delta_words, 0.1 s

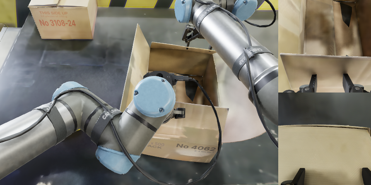R 263 616 686, 1 100 0, 99 -1 -11, 87. L 91 601 360, 18 89 42, 98 -14 -13, 44. Camera 855, 3 80 60, 100 -3 0

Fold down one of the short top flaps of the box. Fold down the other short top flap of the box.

R left 1 down 9 near 9 tipaway 0 L right 3 down 8 away 13 tipnear 1 cw 5 tipleft 1 open 1
